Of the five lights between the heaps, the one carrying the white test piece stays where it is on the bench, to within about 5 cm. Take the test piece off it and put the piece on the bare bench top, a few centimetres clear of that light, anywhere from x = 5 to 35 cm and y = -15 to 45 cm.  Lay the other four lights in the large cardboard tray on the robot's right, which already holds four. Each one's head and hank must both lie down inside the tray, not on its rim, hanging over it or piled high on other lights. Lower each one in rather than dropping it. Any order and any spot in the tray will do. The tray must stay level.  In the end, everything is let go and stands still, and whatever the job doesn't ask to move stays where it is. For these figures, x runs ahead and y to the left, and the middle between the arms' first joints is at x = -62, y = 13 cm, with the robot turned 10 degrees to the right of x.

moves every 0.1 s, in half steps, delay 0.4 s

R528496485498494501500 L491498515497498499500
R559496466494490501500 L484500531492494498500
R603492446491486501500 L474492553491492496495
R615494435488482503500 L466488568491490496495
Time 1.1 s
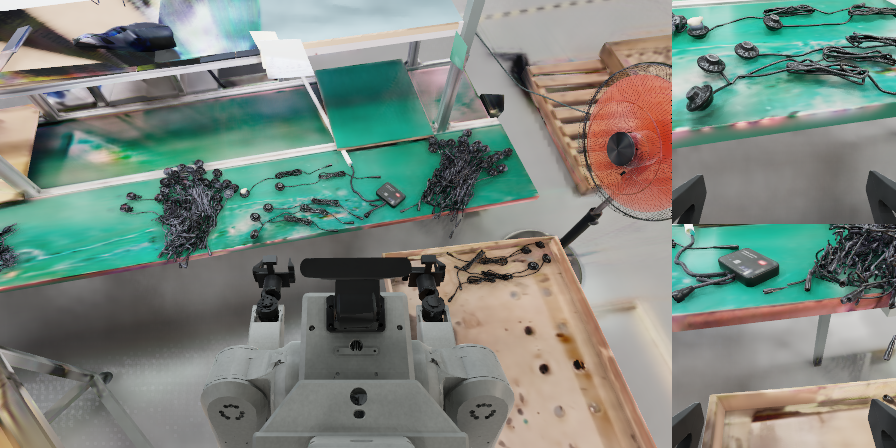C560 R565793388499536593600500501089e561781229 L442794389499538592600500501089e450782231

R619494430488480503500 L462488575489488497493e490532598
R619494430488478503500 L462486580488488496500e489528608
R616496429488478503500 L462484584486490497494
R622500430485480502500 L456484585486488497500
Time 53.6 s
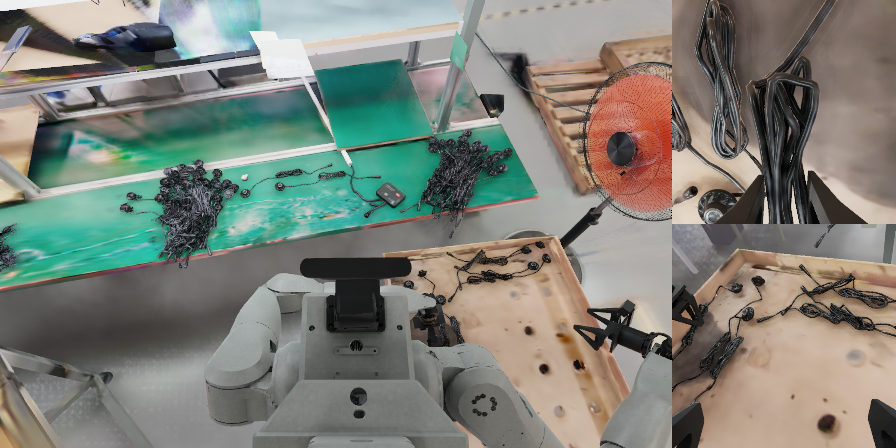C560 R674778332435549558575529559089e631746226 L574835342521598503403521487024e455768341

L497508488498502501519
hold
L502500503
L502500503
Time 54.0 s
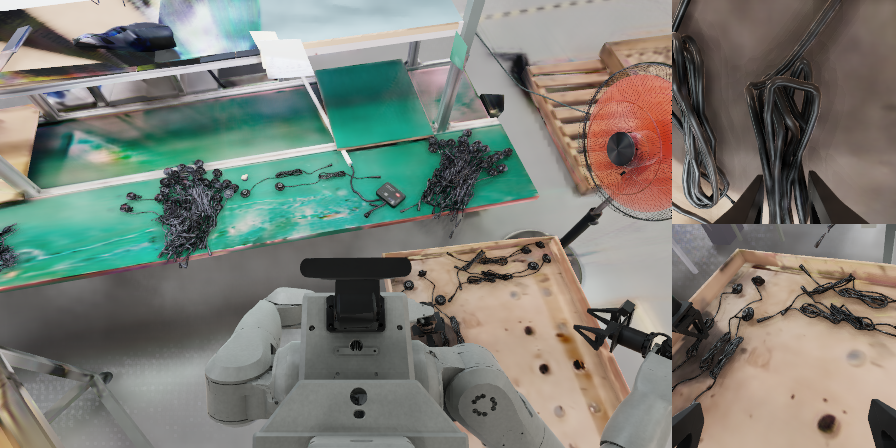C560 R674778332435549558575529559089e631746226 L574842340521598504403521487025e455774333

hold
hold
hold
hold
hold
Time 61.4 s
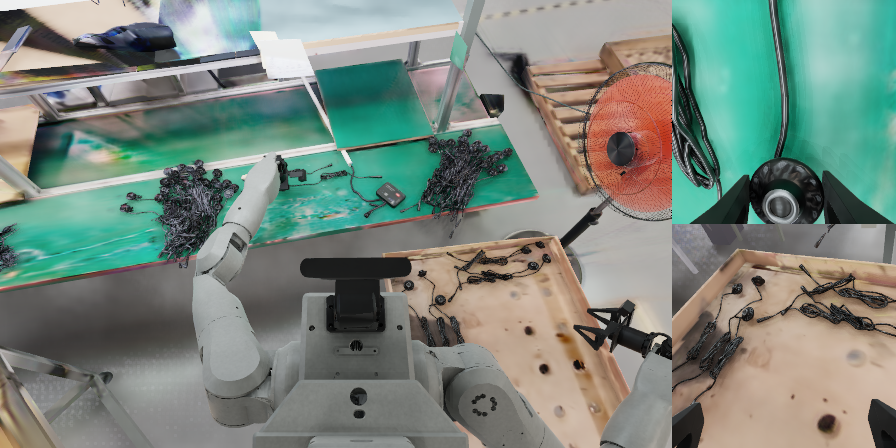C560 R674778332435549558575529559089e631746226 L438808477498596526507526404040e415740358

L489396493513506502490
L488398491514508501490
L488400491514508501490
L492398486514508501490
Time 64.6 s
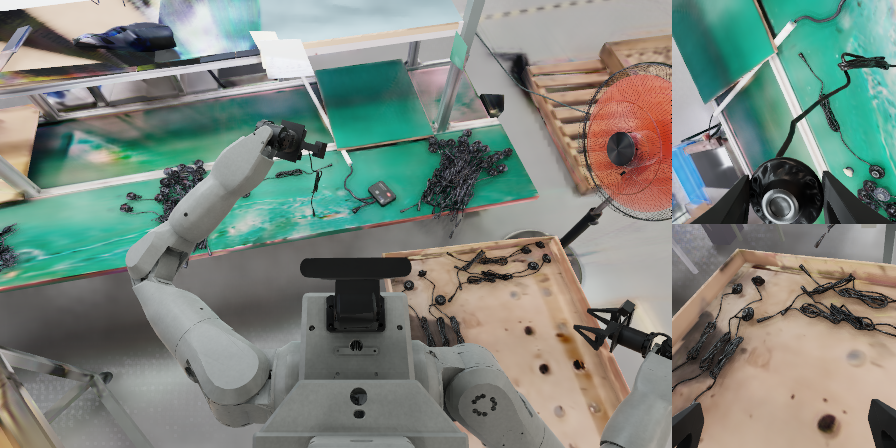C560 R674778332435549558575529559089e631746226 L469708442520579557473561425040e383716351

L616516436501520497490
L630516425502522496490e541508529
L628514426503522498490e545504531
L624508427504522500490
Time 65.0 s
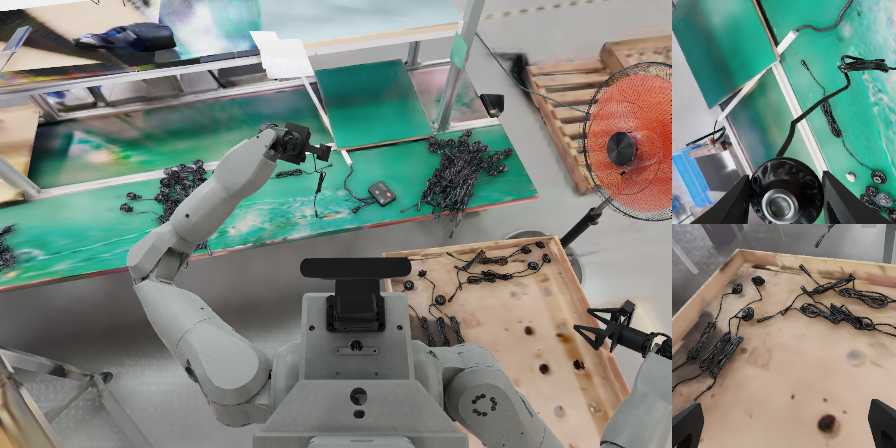C560 R674778332435549558575529559089e631746226 L475708439522578558471562427040e385717352

L626500430505522497490
L629504428505522497490
L628510426503522498490
L627510424503522498490
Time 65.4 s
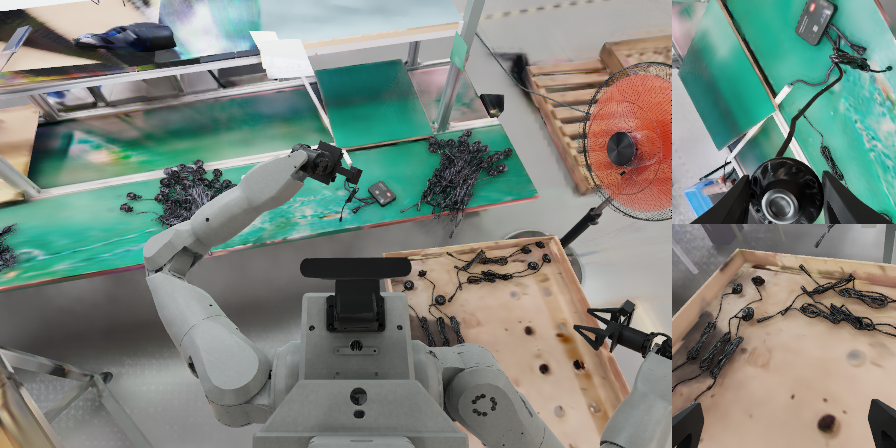C560 R674778332435549558575529559089e631746226 L498713425531578555462563432040e393719357

L628504426505522497490
L628504426505522497490
L627506424504522495490
L627506424504522495490
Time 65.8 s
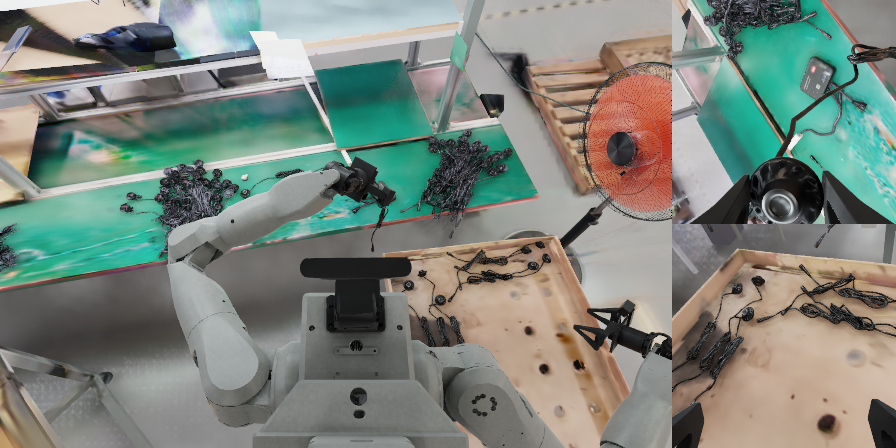C560 R674778332435549558575529559089e631746226 L522715412540576552455565439040e406722364

L626510426503522498490
L625516421503524498490
L621518421503522498490e610534500
L617526419502524499490e609544490
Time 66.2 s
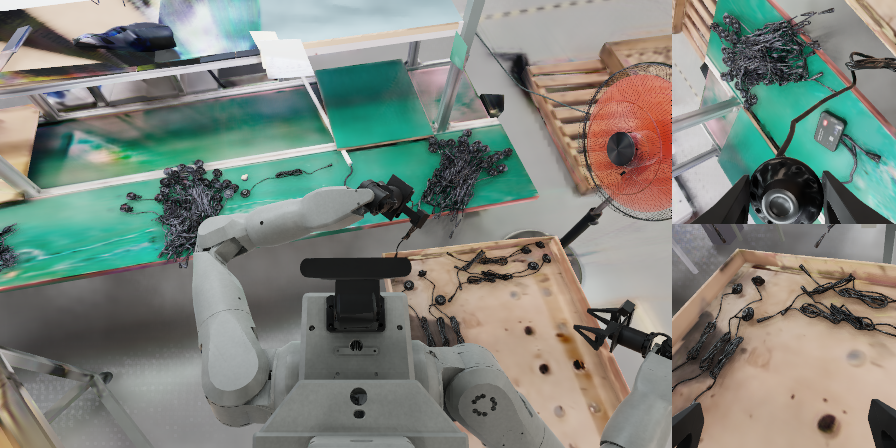C560 R674778332435549558575529559089e631746226 L546717398549573548448568448040e423724370

L619538411499526498490
L614546407499528498490
L607544411500528500490
L604546413500526500490
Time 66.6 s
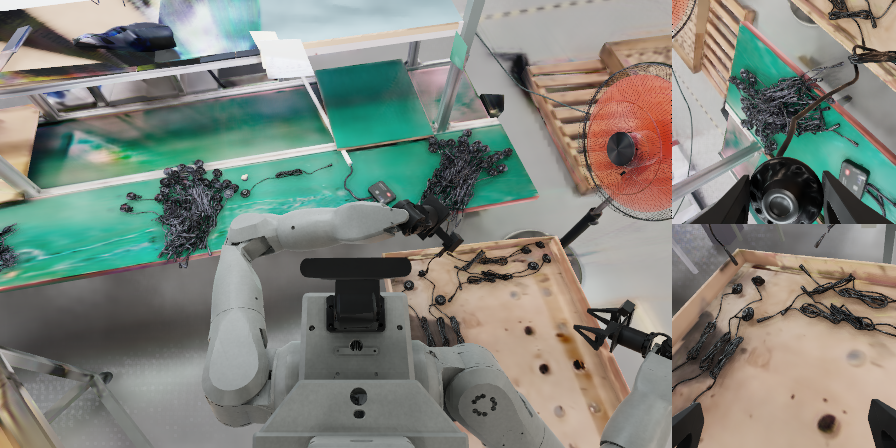C560 R674778332435549558575529559089e631746226 L569719384556571542442571459040e442728372

L603548411500526500490
L600552406500528500490
L598554407500530500490
L595560414498528501490
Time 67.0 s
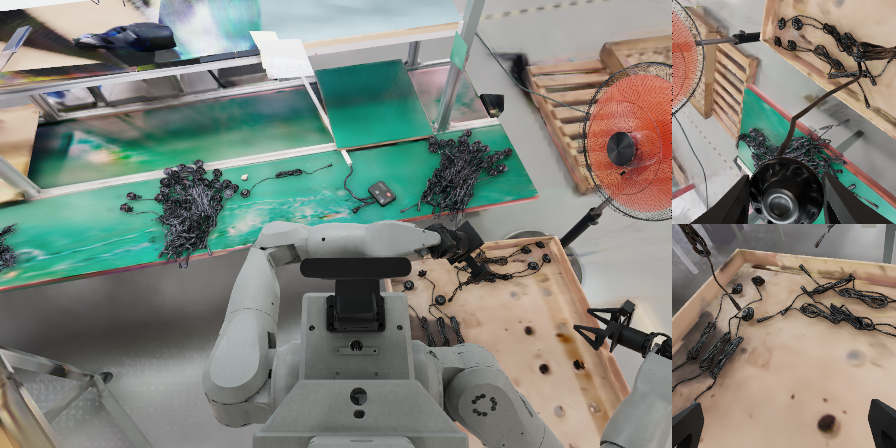C560 R674778332435549558575529559089e631746226 L591728367563571531436570469040e460735369

L593568418498526501490
L574594441498520504490
L554618462495514508490
L529634494497506511490
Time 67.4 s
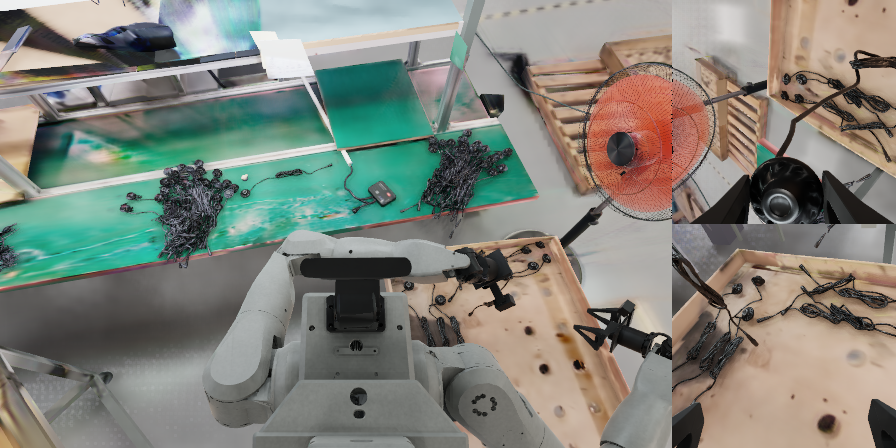C560 R674778332435549558575529559089e631746226 L610739350568571519432571483040e474740363

L512642516497500511490
L498634534498498513490
L491630550498498515490
L480620575497498518490
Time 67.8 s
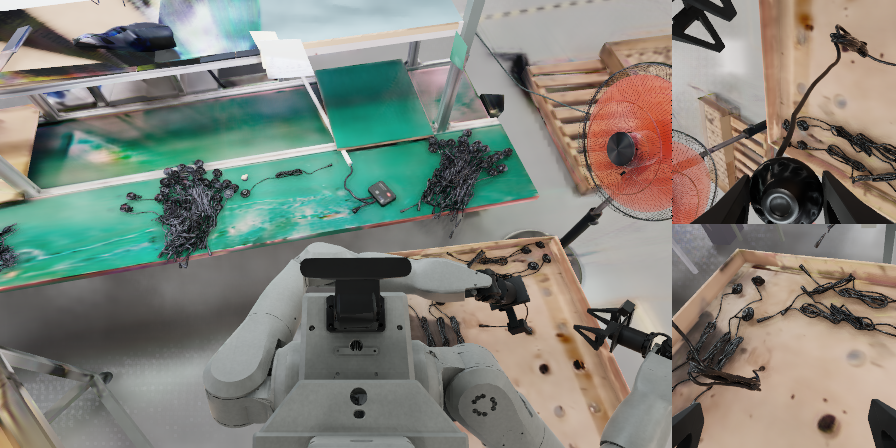C560 R674778332435549558575529559089e631746226 L624758340568572509428569491040e484746356

L473610589497496518490
L466604598497494518490e493516488
L466602598497496518490e501516486
L464604590495496519490
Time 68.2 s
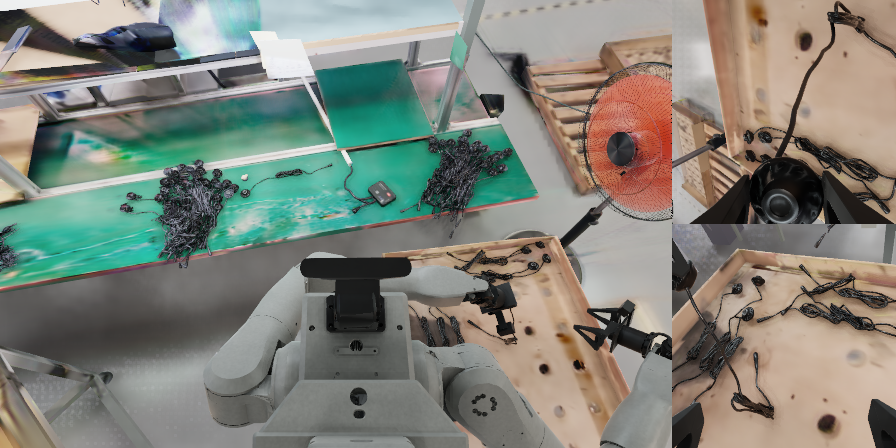C560 R674778332435549558575529559089e631746226 L625782344563577508423563491040e483751352

L462602584496496521490
L458596573498494520490
L461586559497494518490
L458584549495494519490e521512480
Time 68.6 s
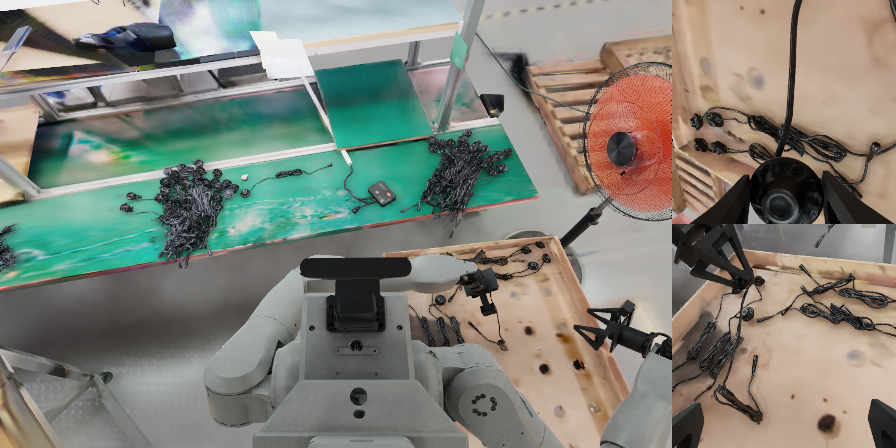C560 R674778332435549558575529559089e631746226 L618804366552585508416552487040e482754350

L457582545495492519490e527514474
L460580531496494516490
L468572520497498511490
L478556514
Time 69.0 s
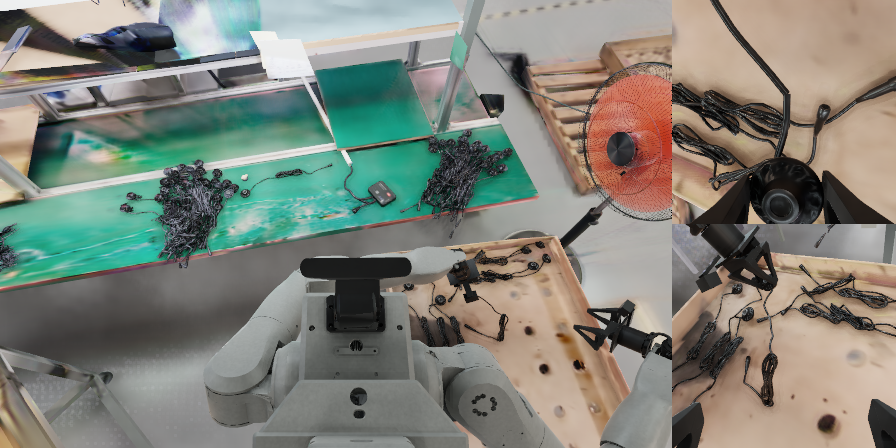C560 R674778332435549558575529559089e631746226 L609823381539592508410540482040e484754349

L485544509
L491526501498500501518
L498510497498500501518
L501502495498502501516
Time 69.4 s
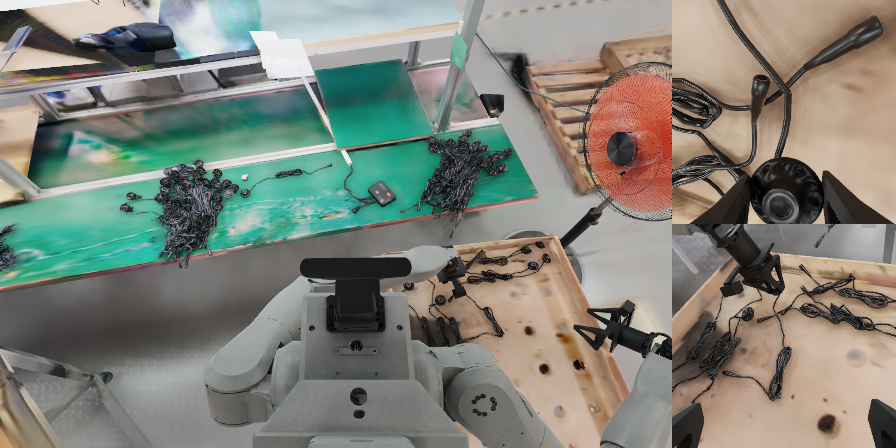C560 R674778332435549558575529559089e631746226 L602837389530595508408531478040e488756346

L504500495
L502500496
hold
hold
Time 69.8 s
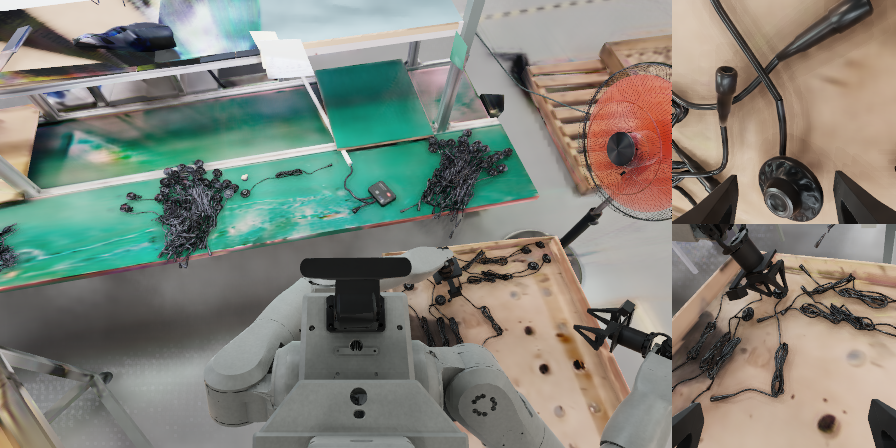C560 R674778332435549558575529559089e631746226 L600842390530595507408531477054e488757345

hold
hold
hold
hold
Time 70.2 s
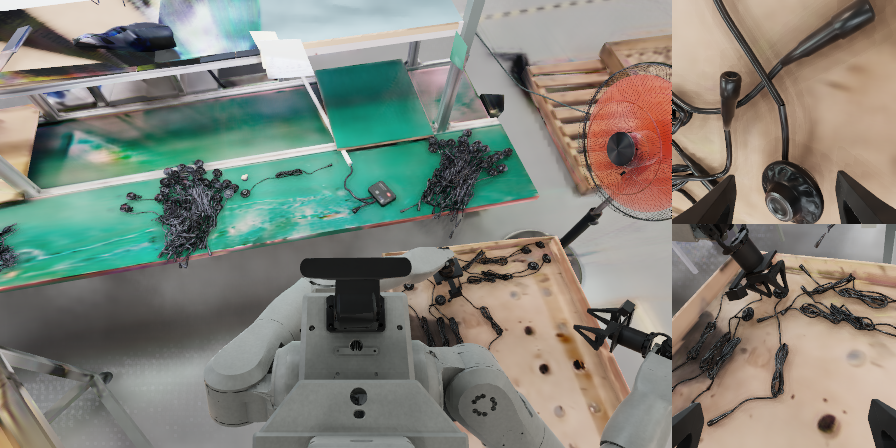C560 R674778332435549558575529559089e631746226 L600842389530595507408531478055e489756345

L500474500
L500450500
L499414505
L490394518
L478386530
L473386533
L470394532
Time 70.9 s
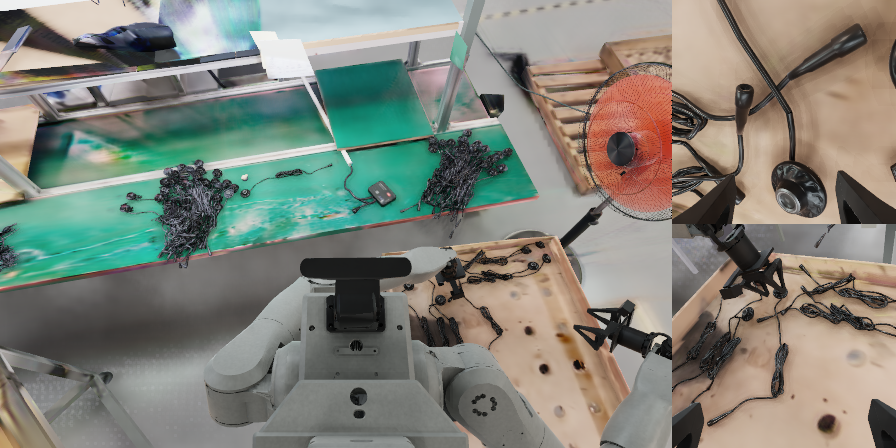C560 R674778332435549558575529559089e631746226 L601836387529595506407530479055e487756346

L472402531
L478426525
L482444520
L489472509
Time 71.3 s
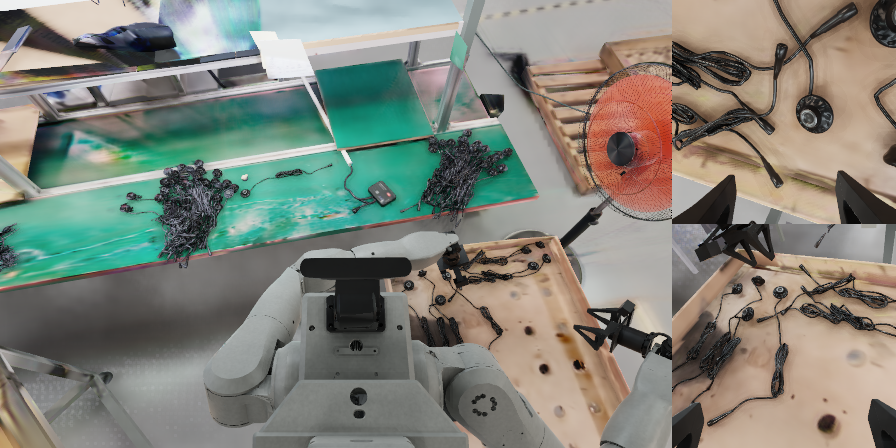C560 R674778332435549558575529559089e631746226 L598814391530595506407530479055e480751354

L495492503
L496502500
L496502500
L496502500
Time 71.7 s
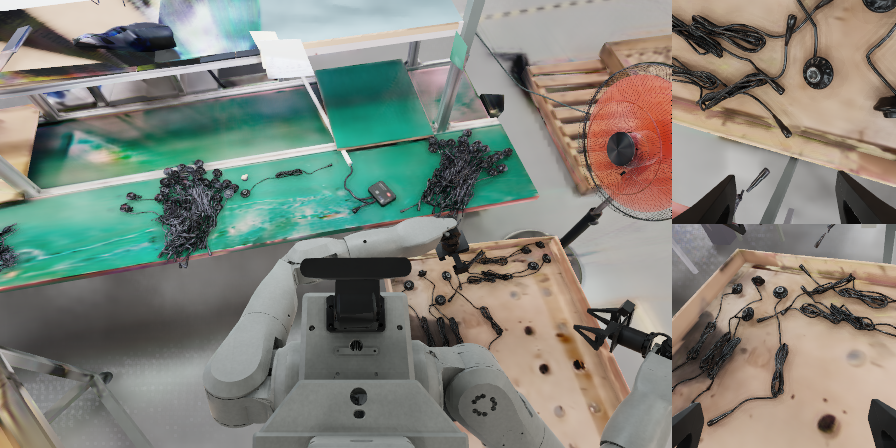C560 R674778332435549558575529559089e631746226 L595800395530595507407531479055e475746359

L496502500
L496502500
hold
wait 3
R478498521498500497500 L471496502501494502500
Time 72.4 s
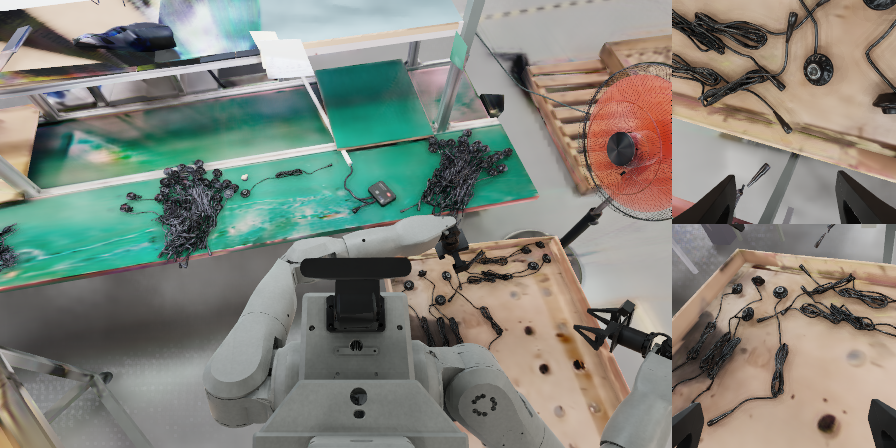C560 R674778332435549558575529559089e631746226 L594799396530595507407531478055e474746360

R457498541496500493500 L441488503501488502500
R424494568496496490500 L402482508499480503500
R409494581494496487500 L376480515498476504500
R400490589496496486500 L363474518499474503500
R399486592496496486500e491536536 L361472515499472503500
R400486594496498486500e493540546 L359472511498472504500
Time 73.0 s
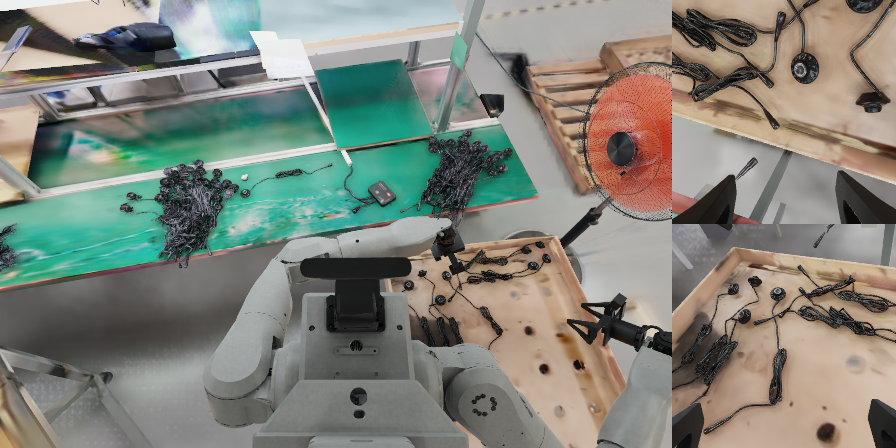C560 R671777336437551558576528559089e631746226 L590798394529595508408530475055e470746360

R400480601499498487500 L358472509498472504500
R400484597497496488500 L355472512499472503500
R404486596495496484500 L355474512499472503500
R406480600497498483500 L354478510498470504500
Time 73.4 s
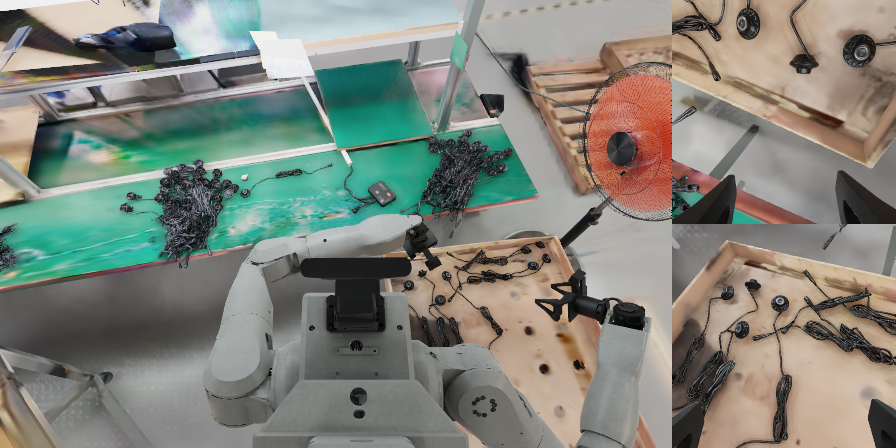C560 R650778354442562553578523558089e630750230 L563792396524596512414527457055e446748361

R404476601500496484500 L351480509498468504500
R406482600498496485500 L351484509498468504500e379472464
R407484601498498485500 L350484507498468504500e382466460
R406484607498498485500e525502618 L346486510498468504500e383464454
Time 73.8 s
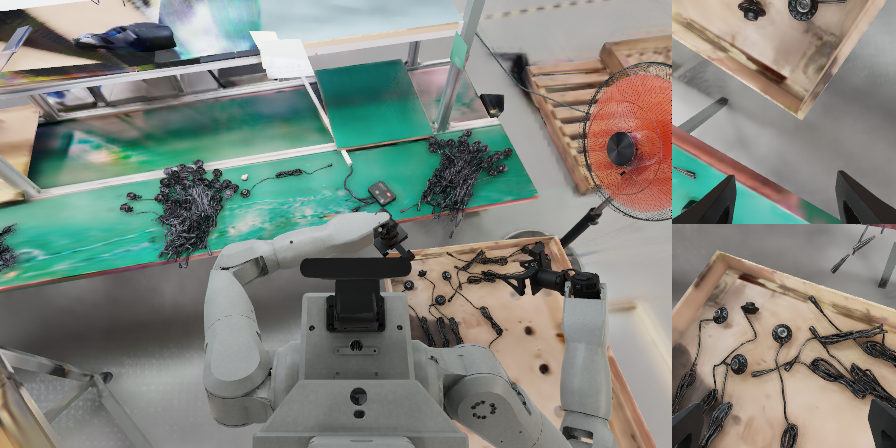C560 R630778372447569550580519557089e632755241 L538787397520597515423525442055e424746358

R398486614496498486500e584424629 L345484511498466504500e387466445
R389488622495498484500e608376654 L342490510498464504500e389466437
R384494629492498479500e613348684 L340496507498464504500e393466429
R380500641490500476500e594342719 L348500504498466504500e404468427
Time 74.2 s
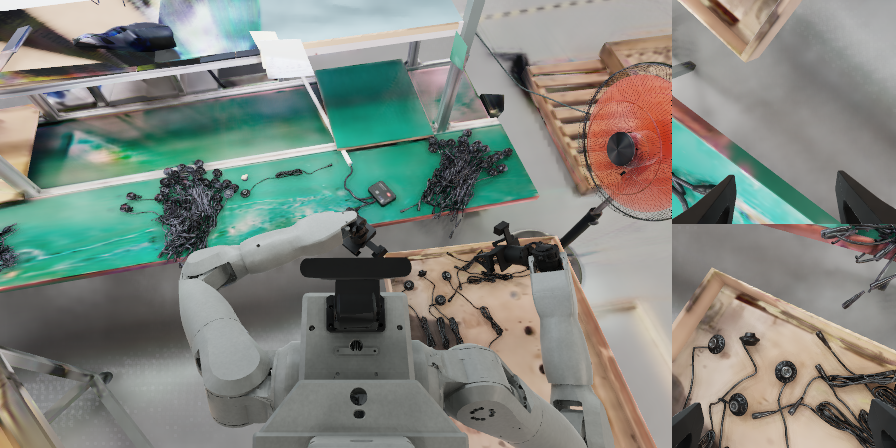C560 R612778389453575546580514558089e636757257 L512784398515598516435522427055e403742351

R368506656488500472500e571340750 L353500505498466504500e413468427
R356518670484502470500e548336782 L388500505498474504500
R339526690482504467500e523328817 L422502503499482503500
R325534712479506461500e497318851 L469500503500492500500
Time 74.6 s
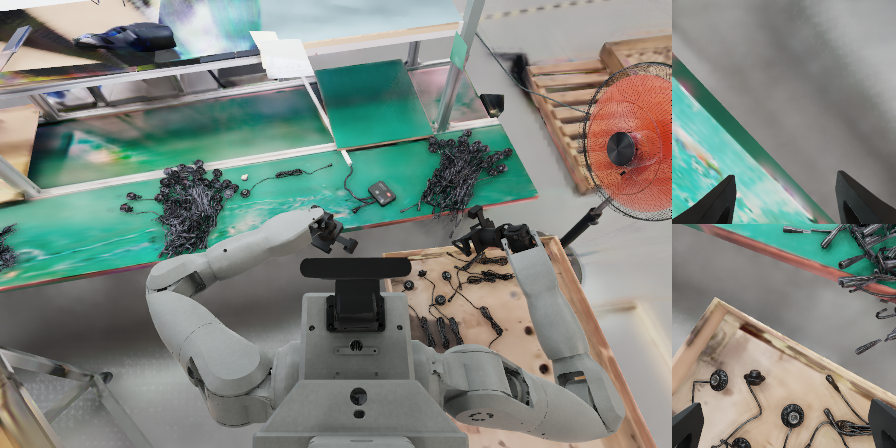C560 R598777401454576545579512560089e643751271 L489782399510598516449519416055e387737342

R311538735477506455500e468306885 L493500500
R298542760474506450500e435294915 L502498503
R282550783474508446500e400280946 L502496503
R270554802471508441500e364266968 L502496503
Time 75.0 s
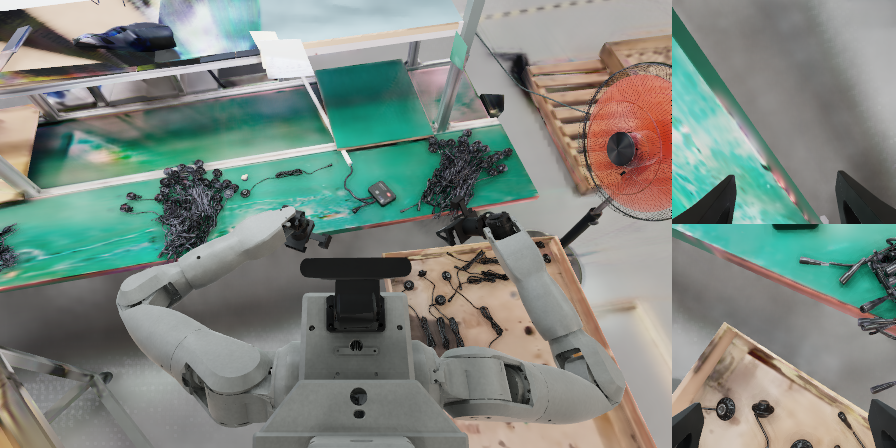C560 R585777410452576543576513563089e645747285 L466782399505599516466517407055e373732331

R260558825470508436500e325256984 L502496503
R265556829471508433500e308252983 L502498503
R270556833472510431500e289250979
R289552819473510430500e291256956
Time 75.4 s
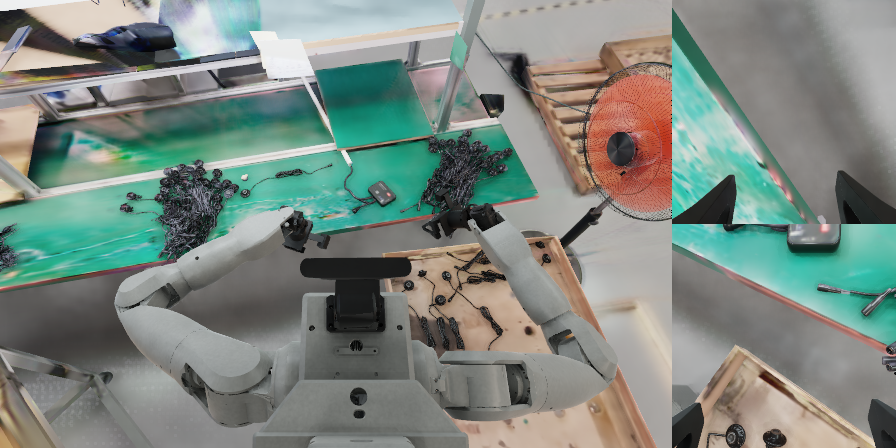C560 R574778417449576540575515565089e645745296 L465783399505599516467516407055e373732330

R308548807475510429500e297260934
R332542797477512427500e304264911
R354534786480512425500e311268888
R376528773483512426500e318272865
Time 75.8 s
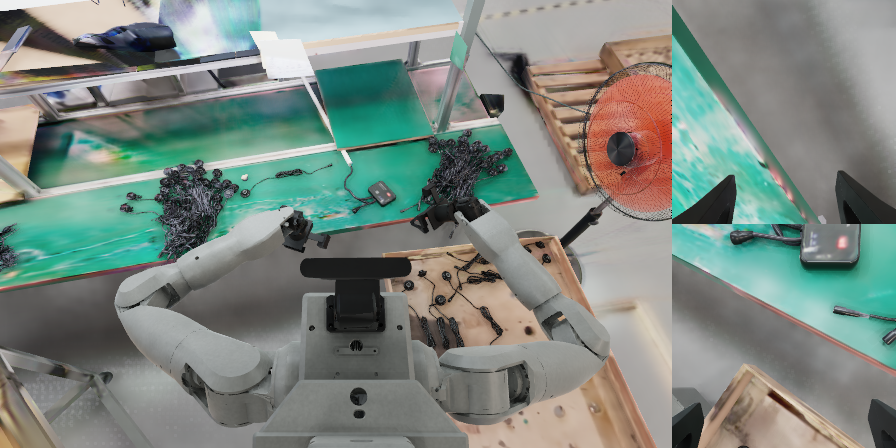C560 R566780422449577537574518565089e643743306 L465782399505599516467517407055e373732330

R397520760486514427500e326276841
R417512748488514427500e337282816
R436502733491512428500e348288788
R455492718495512430500e360294762
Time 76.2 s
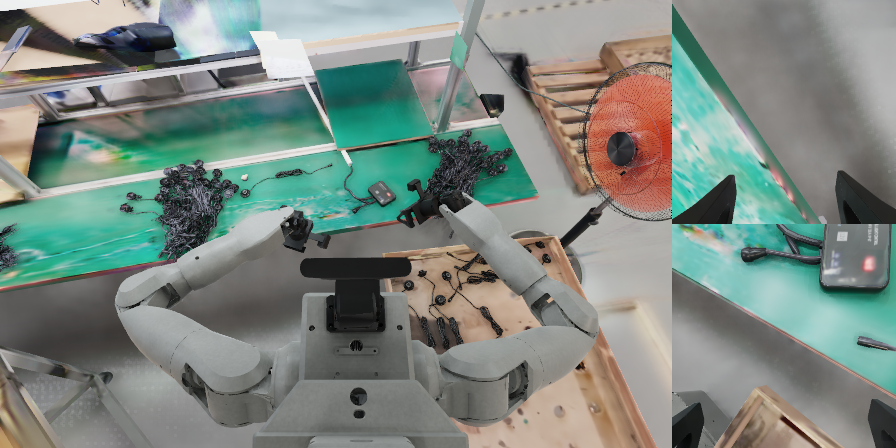C560 R554784429447579532572522565089e639741319 L465782399505599516467517407055e373732330

R472484703497512434500e372304735
R487474686499512437500e386314708
R499468672502512442500e398328682
R510462654504510446500e411342658
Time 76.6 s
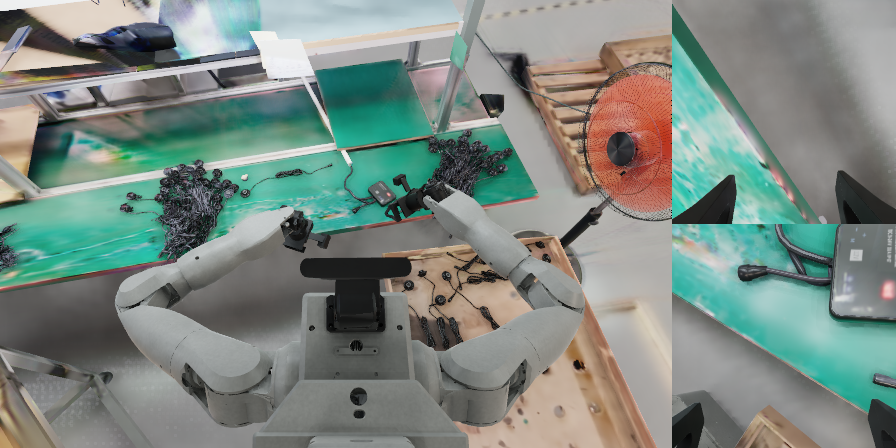C560 R544789436450582528573522564089e633737332 L465782399505599516467517407055e373732330

R517458635506510452500e423360631
R520456617505508459500e436378607
R522456597506508468500e450400582
R519458577506506475500e462422561
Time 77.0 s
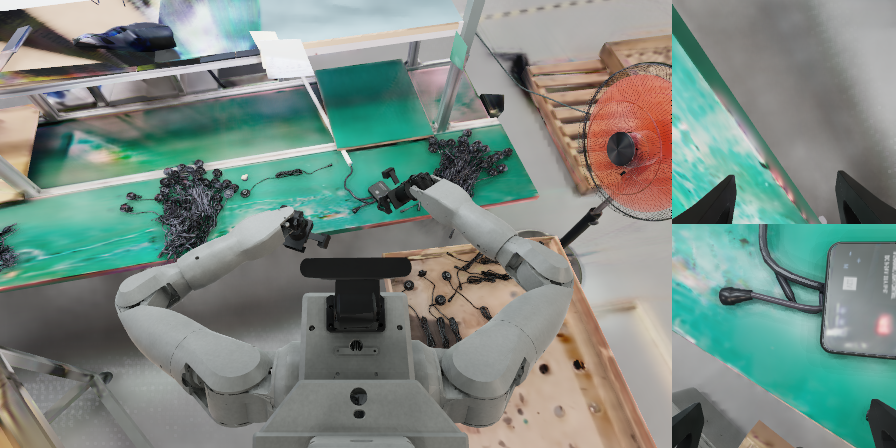C560 R539791445458587526576517563089e627729345 L465782399505599516467517407055e373732330

R514460557507504484500e475446539
R504468533506502494500
R497484511
hold
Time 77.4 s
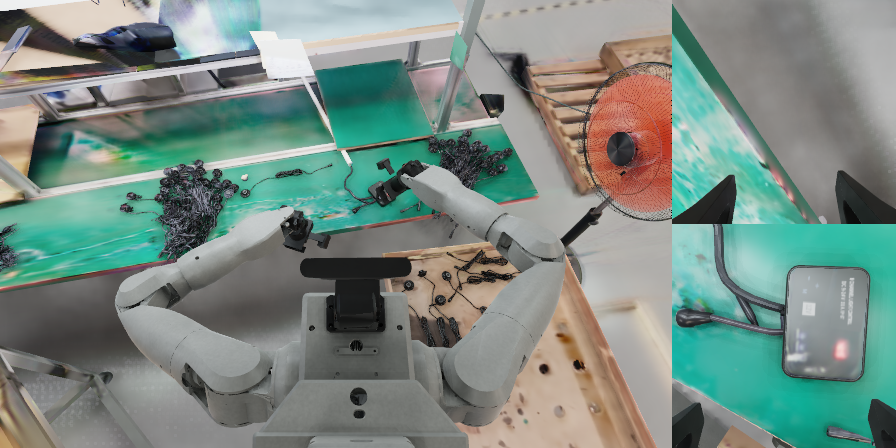C560 R541791455472592527579506561089e621719355 L465782399505599516467517407055e373732330

R500506496
hold
hold
hold
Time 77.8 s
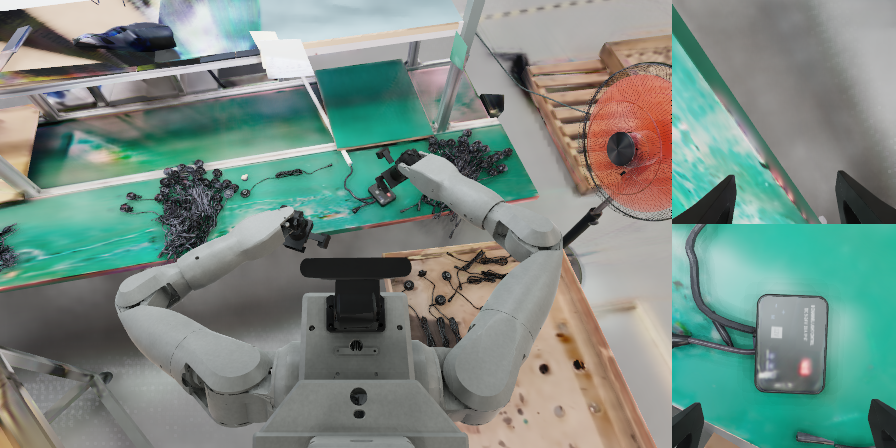C560 R541785462476592531580501560089e618713360 L465782399505599516467517407055e373732330

R492524514
R484550528500502500500
R473584544499504498500
R455600549498504501500
R453594543
R460580534
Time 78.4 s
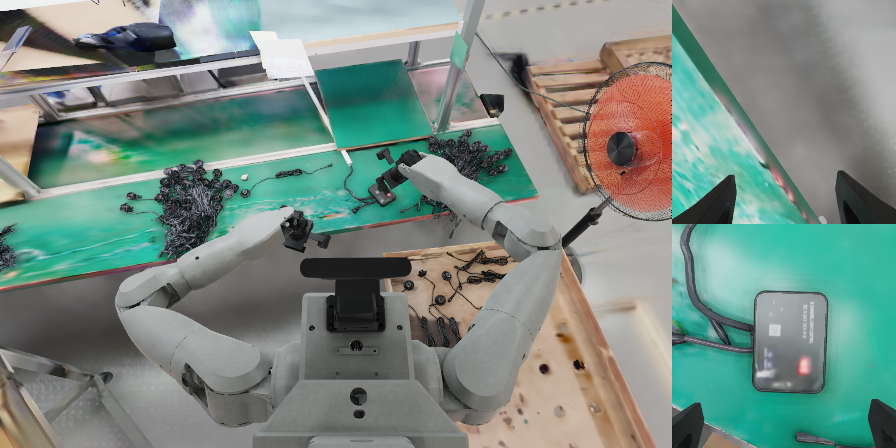C560 R542788463477592531581500559089e615714361 L465782399505599516467517407055e373732330

R475556525
R485542518
R496522509502502499467e478522499
R500506507502502499467e491514496
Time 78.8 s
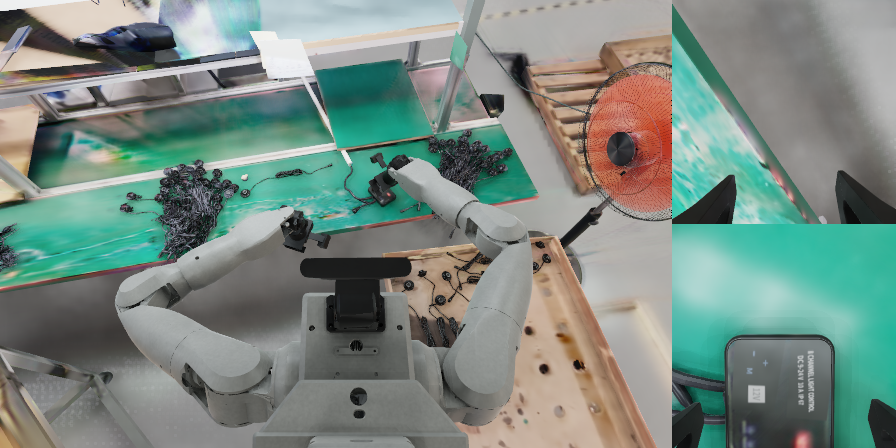C560 R536806472478593530582501557089e601721366 L465782399505599516467517407055e373732330

R499504498498500501480
R501504497498500501481
R500500500500500500481
R500498500500500500481
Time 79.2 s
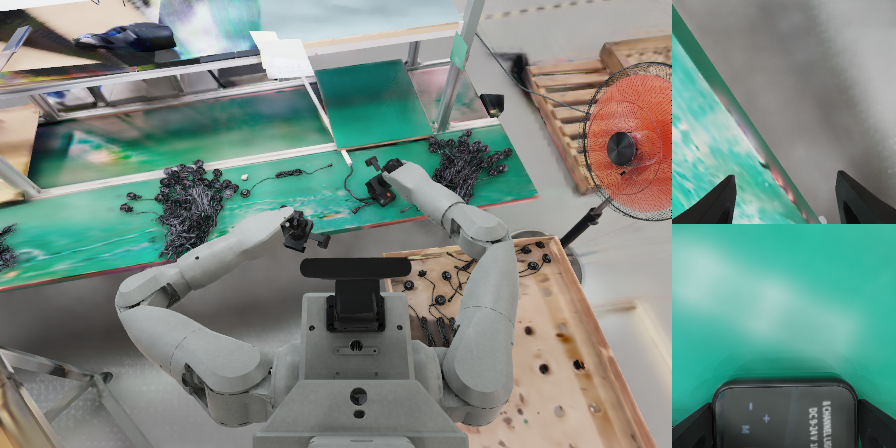C560 R533813475478592531582500557075e593725368 L465782399505599516467517407055e373732330

hold
hold
hold
hold
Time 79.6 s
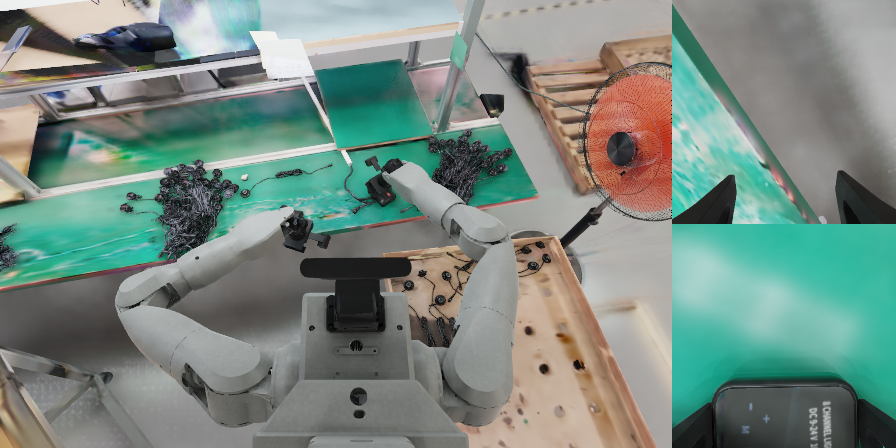C560 R533813475478592531582500557075e593726368 L465782399505599516467517407055e373732330

R510496496500494500490
R521494492500488500490
R531496486498480501490
R541496487500476500490
R541500491501480497490e529502487
R539502495502488496490e523516484
R519508493500496500515
R510512489497498499515
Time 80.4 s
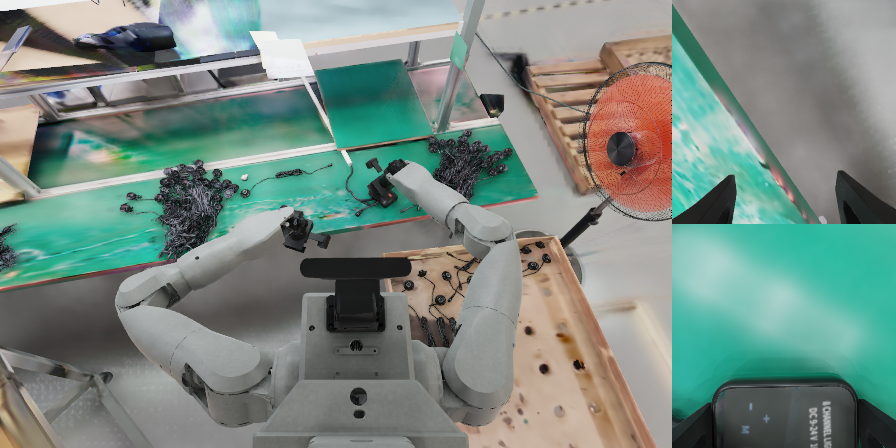C560 R534812472473592528575502566075e596724367 L465782399505599516467517407055e373732330

R501502497500500500513
hold
hold
hold
